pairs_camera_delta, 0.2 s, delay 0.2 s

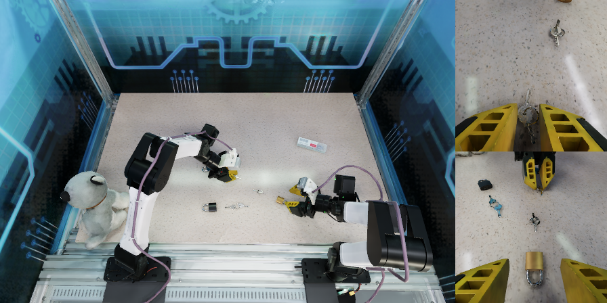R 216 160 951, -81 -8 58, 43 -75 51, 45. L 23 92 1049, 72 53 45, -24 80 -56, 19. Camera 938, -1 -55 -83

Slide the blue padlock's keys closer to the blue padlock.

R: position x=+0 y=+0 z=+0 rotation rx=+0.0 ry=-0.1 rz=+0.0 grip=+1 | L: position x=-28 y=-12 z=+7 rotation rx=+0.3 ry=+0.2 rz=-0.4 grip=+17
